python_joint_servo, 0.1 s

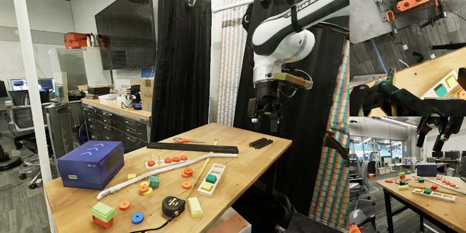R joints -7 -28 -20 -136 3 94 -7, 309 -131 227, -19 28 -94, 31 93 21, 82. Camera 115 474 432, 71 -66 -25, -68 -73 -3
arm.servo_j([-0.127, -0.480, -0.344, -2.367, 0.046, 1.636, -0.129])
arm.gripper.move(0.082)

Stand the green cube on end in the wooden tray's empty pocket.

arm.servo_j([-0.048, -0.245, -0.310, -2.214, 0.174, 1.639, -0.051])
